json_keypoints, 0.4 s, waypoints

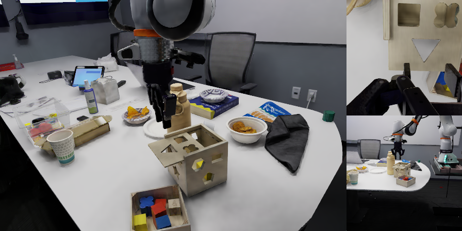R 499 222 218, 0 0 -100, -96 29 0, 45. Camera 78 555 481, 68 -60 -42, -69 -72 -8
{"arm": {"points": [499.3, 222.1, 338.5, 530.2, 212.4, 218.5, 468.3, 231.2, 218.5]}}

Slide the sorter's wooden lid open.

{"arm": {"points": [508.8, 281.4, 303.7, 539.9, 271.4, 183.8, 478.5, 290.7, 183.6]}}
